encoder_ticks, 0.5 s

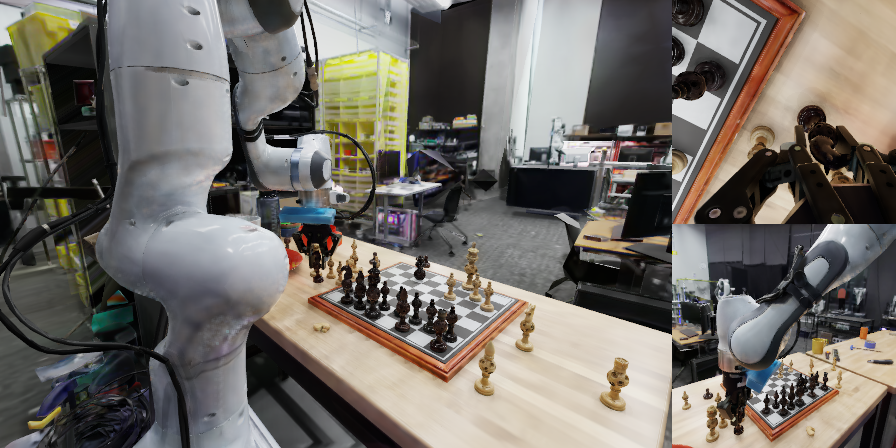R joints 20 1 14 -138 -2 141 5, 409 277 63, 2 -1 -100, -51 86 -1, 28. Camera -109 -381 387, 65 72 -24, 75 -67 0
2273,2061,2213,477,2029,3650,2103,28

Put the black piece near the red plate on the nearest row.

2263,1877,2152,468,2080,3472,1973,1
